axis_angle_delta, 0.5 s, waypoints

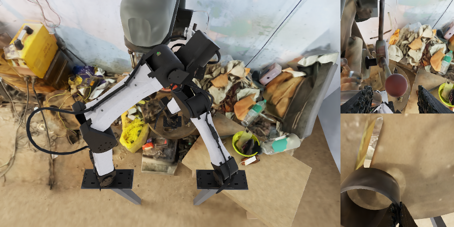R 340 -35 313, 11 -1 -99, 0 -100 1, 5. L 308 -94 873, 80 -21 -57, -26 -97 -1, 47. Camera -169 -23 1338, 51 0 -86, 1 -100 0

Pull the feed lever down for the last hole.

right position: -0.2 0.0 -0.1; rotation: 0.22 0.73 0.64 0.7; gripper: 2.1
left position: 0.0 0.0 0.0; rotation: -0.86 -0.50 0.02 0.1; gripper: 4.7
